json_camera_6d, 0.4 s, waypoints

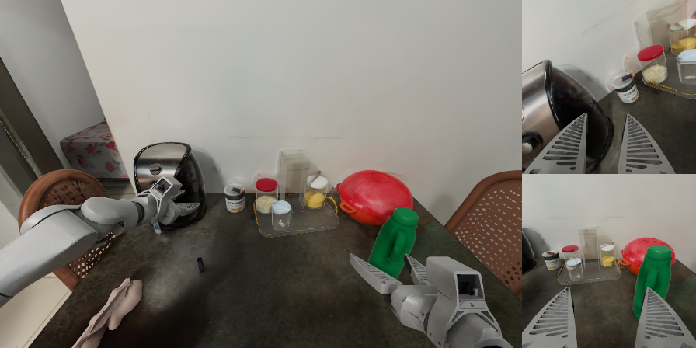R 282 202 498, -2 -14 99, 100 1 2, 119. L -255 91 741, 20 0 98, 78 60 -16, 61. Base. Camera 662, -1 -87 -50
{"right": {"position": [0.282, 0.202, 0.498], "rotation": [0.014, -0.990, -0.139, 1.000, 0.012, 0.019], "gripper": 0.119}, "left": {"position": [-0.255, 0.091, 0.741], "rotation": [0.587, -0.800, -0.125, 0.784, 0.600, -0.158], "gripper": 0.061}, "base": [0.000, 0.000, 0.000]}

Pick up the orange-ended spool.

{"right": {"position": [0.282, 0.202, 0.498], "rotation": [0.014, -0.990, -0.139, 1.000, 0.012, 0.019], "gripper": 0.119}, "left": {"position": [-0.166, 0.074, 0.860], "rotation": [0.303, -0.951, -0.057, 0.901, 0.305, -0.308], "gripper": 0.062}, "base": [0.000, 0.000, 0.000]}
